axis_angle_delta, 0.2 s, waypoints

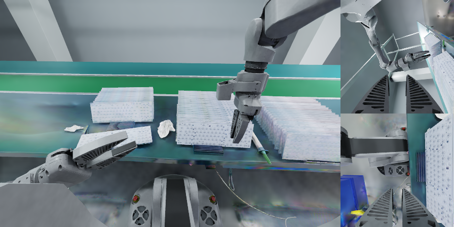R 127 -215 196, -17 2 -98, 98 -12 -17, 24. L -11 131 320, 34 -89 30, 33 -18 -93, 45. Base. Camera -235 26 569, 81 0 -59, 0 -100 0

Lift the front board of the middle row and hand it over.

right position: 0.0 0.0 0.0
left position: 0.0 0.0 0.0; gripper: 4.5
base: 1.0 0.1 0.2
